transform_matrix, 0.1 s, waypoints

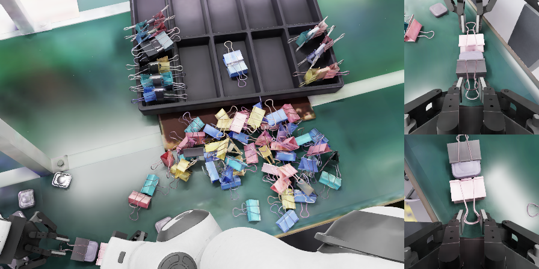R 252 257 25, 24 40 -89, 86 -52 0, 23. L 319 397 49, -25 -58 -78, -89 45 -5, 22. Camera 158 89 936, 36 -10 -93, -27 -96 0
right matrix: 0.460 0.855 0.238 0.252 0.757 -0.518 0.398 0.257 0.464 -0.003 -0.886 0.025; gripper: 0.023
left matrix: -0.376 -0.893 -0.249 0.319 -0.680 0.448 -0.580 0.397 0.629 -0.049 -0.776 0.049; gripper: 0.022

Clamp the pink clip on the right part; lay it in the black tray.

right matrix: 0.468 0.845 0.258 0.261 0.765 -0.534 0.360 0.257 0.442 0.029 -0.896 -0.004; gripper: 0.000
left matrix: -0.379 -0.897 -0.228 0.312 -0.697 0.439 -0.567 0.388 0.609 -0.056 -0.791 0.046; gripper: 0.000
